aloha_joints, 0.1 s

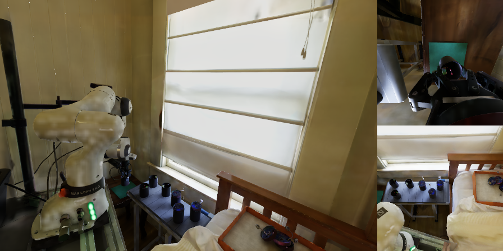R joints 66 70 -2 -92 2 161 50, 262 549 -166, 0 -1 -100, -27 96 -1, 62. Camera -13 -613 556, 59 78 -22, 81 -58 7
[1.156, 1.228, -0.042, -1.603, 0.036, 2.804, 0.865, 0.71]

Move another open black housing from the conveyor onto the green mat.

[1.148, 1.333, -0.040, -1.484, 0.039, 2.799, 0.868, 0.25]
